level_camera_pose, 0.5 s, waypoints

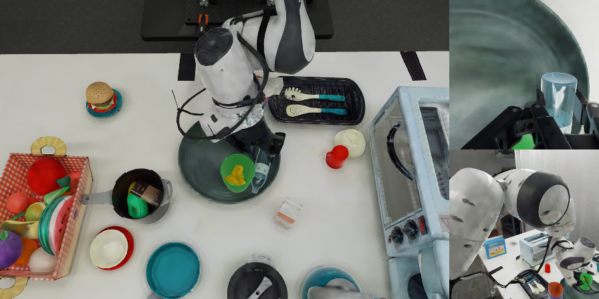R 89 715 342, 32 94 -13, 90 -35 -26, 33. Camera 756, -1 89 45, 100 1 0
R522679335532594487590465474033

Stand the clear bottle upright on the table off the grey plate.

R525652347528595489588470463000
